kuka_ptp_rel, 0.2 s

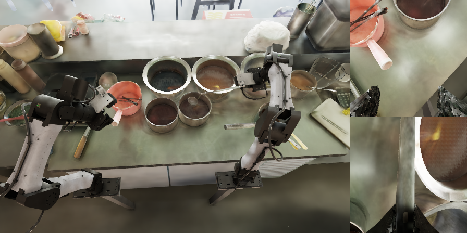R joints -17 102 105 -76 -17 -115, 384 -388 223, 34 21 -92, 91 15 38, 14. L joints -23 67 91 -87 9 25, 200 222 305, 37 -32 -87, -75 -65 -8, 56. Camera -193 -22 959, 50 -3 -87, -6 -100 0

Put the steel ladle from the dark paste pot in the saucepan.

R: PTP_REL {A1 -5.74, A2 -6.07, A3 -5.29, A4 -0.58, A5 1.04, A6 2.31}
R: GRIP(0.0)
L: GRIP(55.6)
